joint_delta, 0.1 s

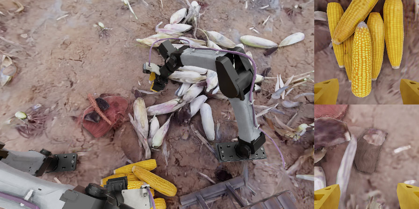R joints 35 135 99 -36 -37 -46, 355 -29 281, -15 63 -76, 98 1 -18, 59. L joints -115 98 83 -67 -5 -30, -131 84 403, 2 -17 -99, -100 -9 -1, 63. Camera -81 -1 991, 41 -6 -91, -7 -100 4

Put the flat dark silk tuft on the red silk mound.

R522535501561497536501 L500500500500500500501
